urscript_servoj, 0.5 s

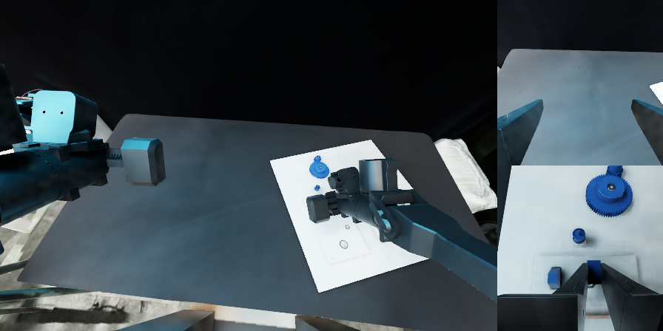R joints 7 95 50 -12 -4 -7, 386 -187 43, 54 15 -83, 27 -96 0, 9. L joints 0 70 74 -44 1 0, 352 243 282, 77 -2 -64, -2 -100 0, 85. Camera 159 27 541, 54 3 -84, 4 -100 0
servoj([0.1279, 1.6497, 0.8746, -0.2054, -0.0764, -0.1268]) # right
rq_move(228) # right
servoj([-0.0031, 1.2153, 1.2988, -0.7732, 0.0177, 0.0049]) # left
rq_move(2) # left

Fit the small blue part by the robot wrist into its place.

servoj([0.1243, 1.6398, 0.9050, -0.2844, -0.0828, -0.1335]) # right
rq_move(249) # right
rq_move(0) # left
